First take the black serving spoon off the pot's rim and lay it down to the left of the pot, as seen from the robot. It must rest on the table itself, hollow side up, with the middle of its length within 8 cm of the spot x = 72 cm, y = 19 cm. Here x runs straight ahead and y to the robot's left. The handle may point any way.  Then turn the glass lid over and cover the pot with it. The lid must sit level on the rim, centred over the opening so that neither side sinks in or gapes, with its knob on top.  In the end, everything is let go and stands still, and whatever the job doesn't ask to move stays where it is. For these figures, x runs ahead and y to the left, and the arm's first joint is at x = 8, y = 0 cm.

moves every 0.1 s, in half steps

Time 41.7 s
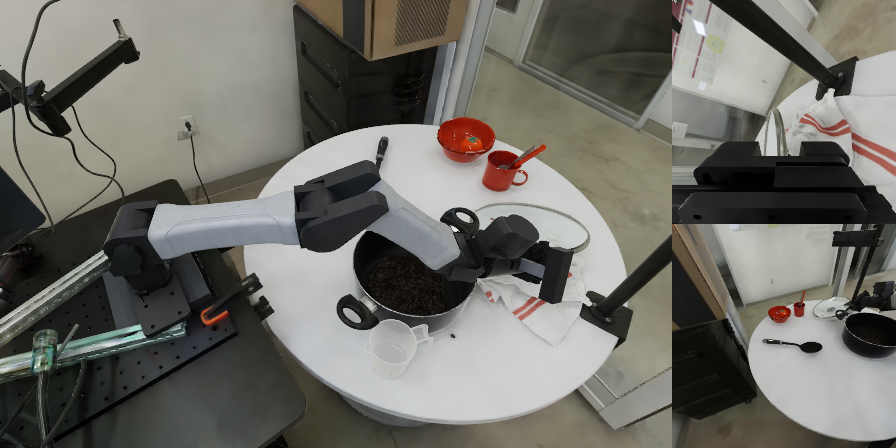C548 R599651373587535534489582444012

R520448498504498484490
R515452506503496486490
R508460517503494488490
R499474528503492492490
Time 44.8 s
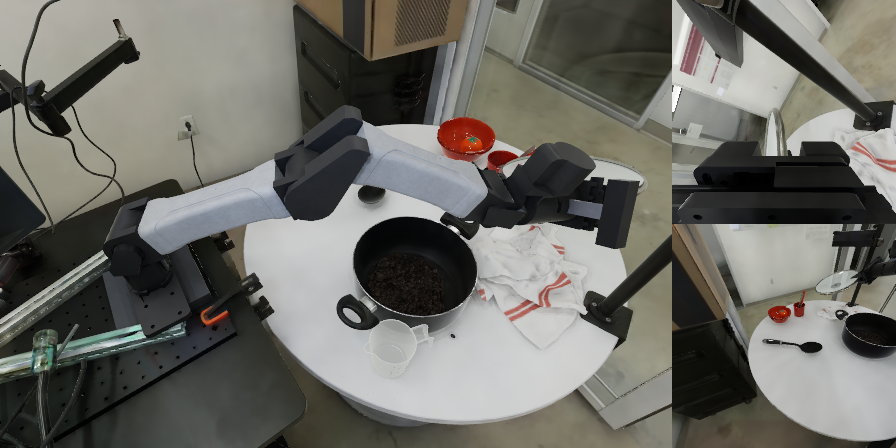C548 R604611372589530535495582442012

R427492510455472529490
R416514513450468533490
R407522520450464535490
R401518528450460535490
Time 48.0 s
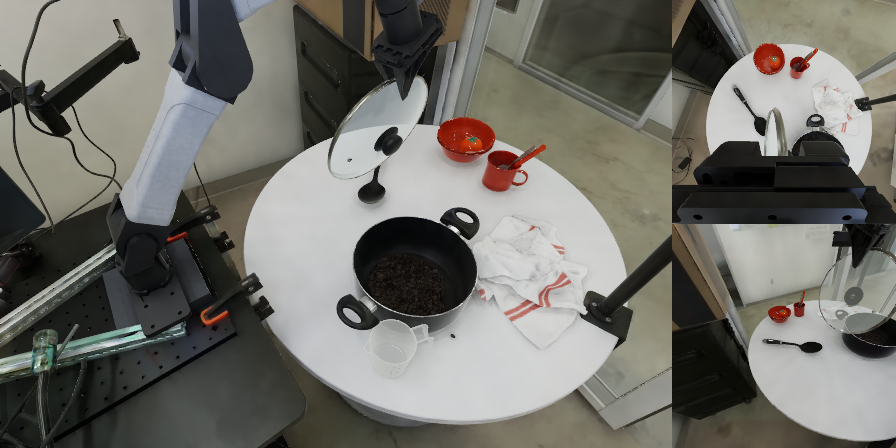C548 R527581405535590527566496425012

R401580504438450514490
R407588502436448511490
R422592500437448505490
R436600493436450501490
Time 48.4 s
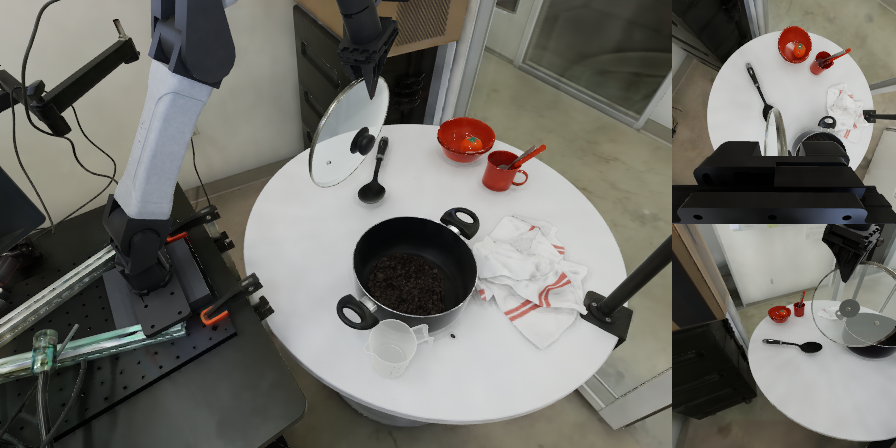C548 R514586415531593521581486443012

R449606487434452495490
R462610482435454491490
R470610475437456491490
R479598466441462492490
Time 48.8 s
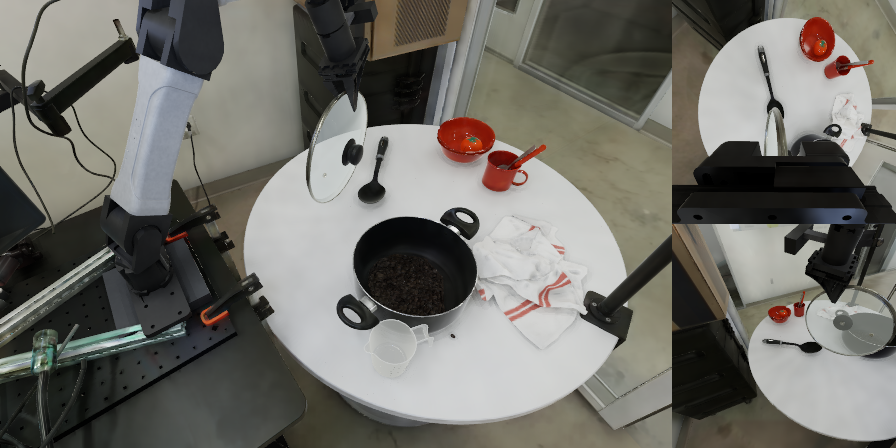C548 R507597422533593514588475460012

R488588459443468492490
R493584451445472492490
R494582445444474494490
R490582441444476498490
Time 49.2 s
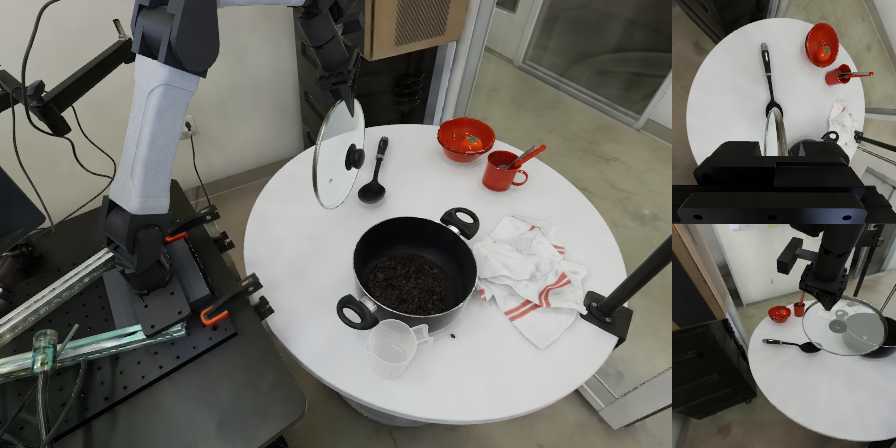C548 R506602424538592513589467468012

R488578440444478500490
R488574440446478500490
R486578438443478502490
R485582436443480502490
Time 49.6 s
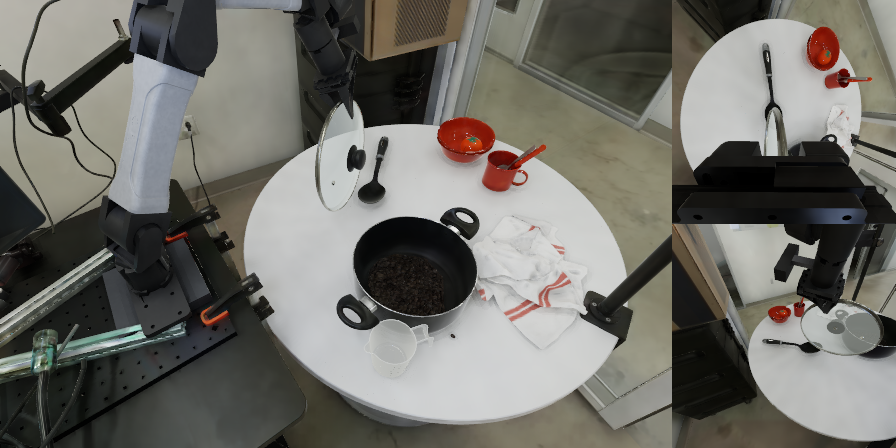C548 R506604426541590513589464471012

R485582434441480504490
R487580432443482504490
R487576430443482504490
R489576428443484506490
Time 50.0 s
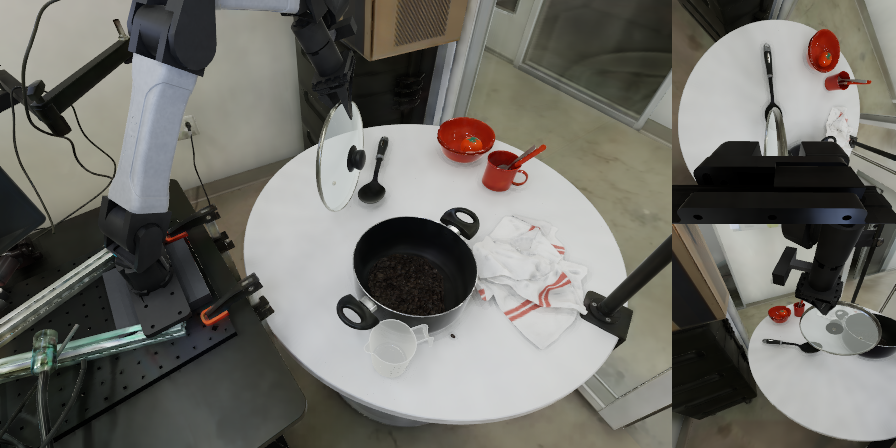C548 R505605427542590513589463473012

R488576426443484506490
R488574426443484506490
R488574426443484506490
R487570430447486508490
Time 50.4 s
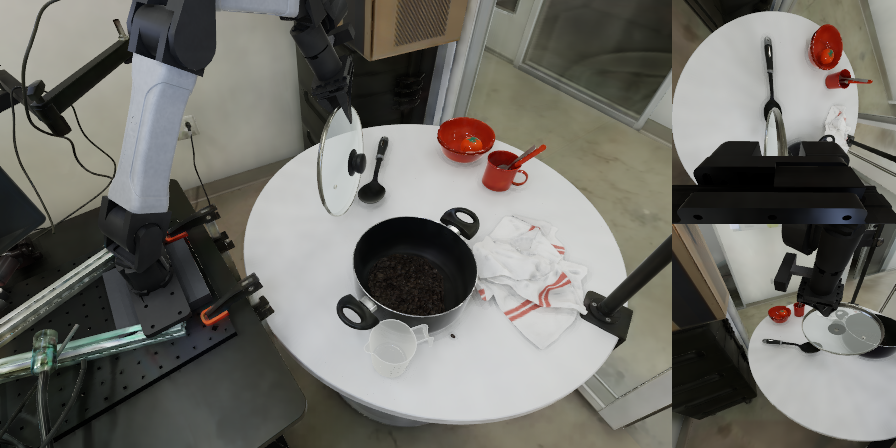C548 R505607425542590509589460477012

R488560438453488509490
R490548447461492508490
R489530457471494507490
R491510469481498506490
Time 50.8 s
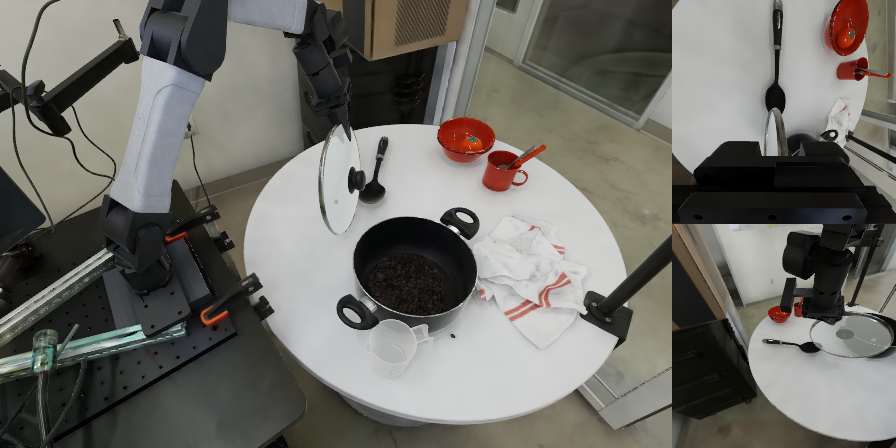C548 R504614419540592496591460487012

R494498483490500503490
R497496494
hold
R502496504
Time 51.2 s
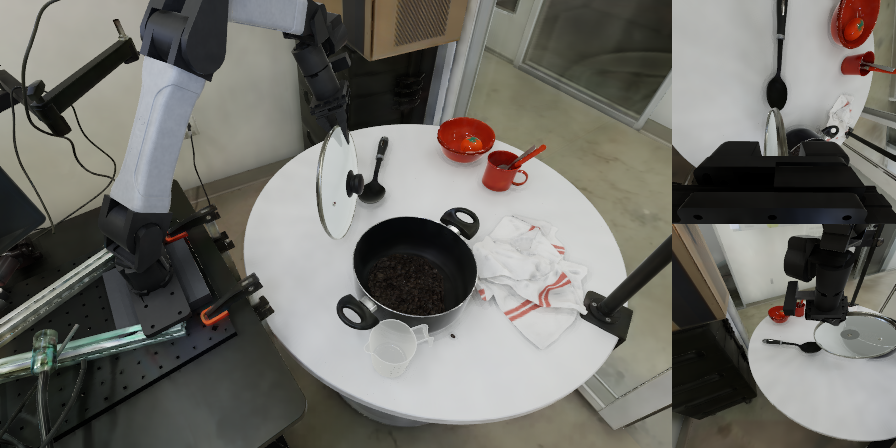C548 R504614417538592493591461489012

R501496506
R503496506
R503496506
R501496506
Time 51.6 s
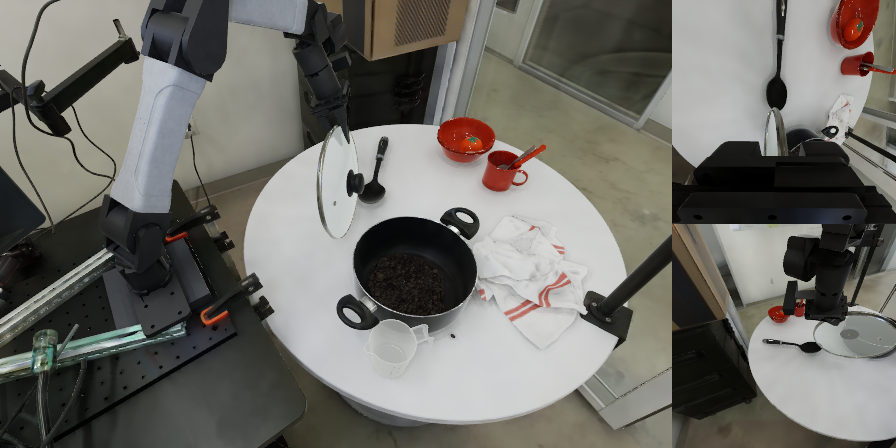C548 R504614417539592493591461489012

R502498504
hold
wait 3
R498522498
R497542494
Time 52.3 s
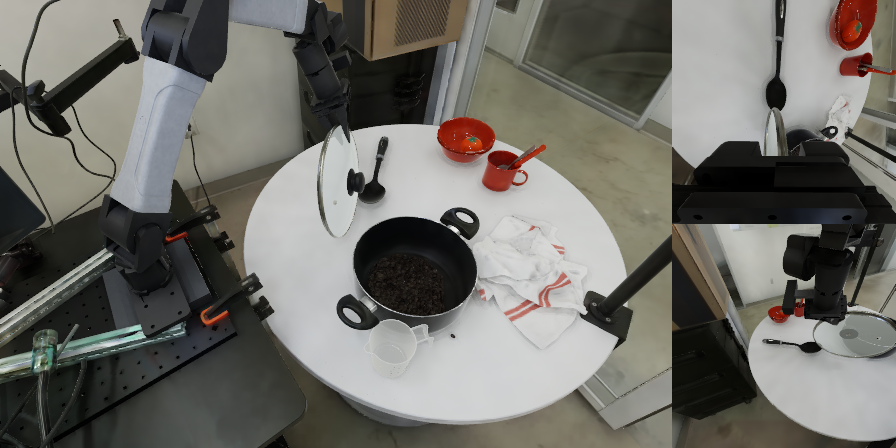C548 R504614418539592493591460489012

R497558494
R495570491
R490560495500500496490
R488550501503500490490
